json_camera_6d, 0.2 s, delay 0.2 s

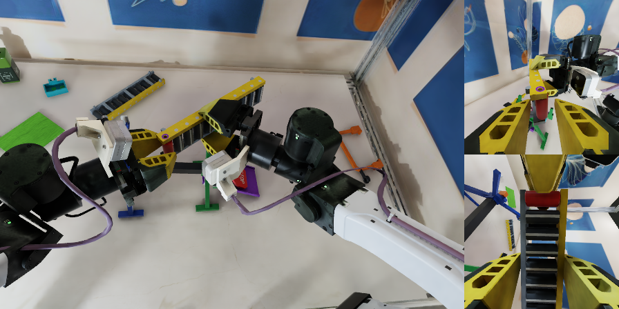R -47 -54 530, -89 -40 24, 5 -59 -80, 54. L -107 -8 492, 85 -40 34, 53 71 -47, 32. Camera 699, 12 -53 -84
{"right": {"position": [-0.047, -0.054, 0.530], "rotation": [-0.461, 0.699, -0.547, 0.054, -0.593, -0.803], "gripper": 0.054}, "left": {"position": [-0.107, -0.008, 0.492], "rotation": [0.049, -0.582, -0.812, 0.527, 0.706, -0.474], "gripper": 0.032}}

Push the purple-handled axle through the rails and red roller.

{"right": {"position": [-0.047, -0.054, 0.530], "rotation": [-0.461, 0.699, -0.547, 0.053, -0.593, -0.803], "gripper": 0.042}, "left": {"position": [-0.132, 0.015, 0.492], "rotation": [0.103, -0.613, -0.784, 0.498, 0.714, -0.492], "gripper": 0.033}}
